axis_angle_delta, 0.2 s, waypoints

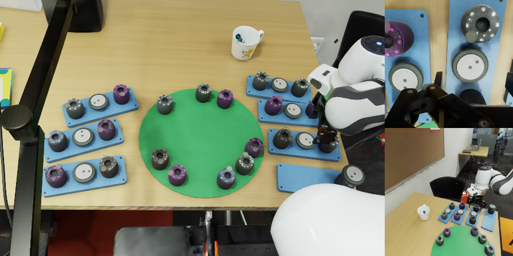R 482 -245 87, 3 -2 -100, -99 10 -3, 81. Camera -12 202 877, 53 -10 -84, -5 -100 9

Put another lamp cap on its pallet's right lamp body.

position: -0.1 0.2 -1.0; rotation: 0.52 0.83 -0.21 2.1; gripper: 8.2
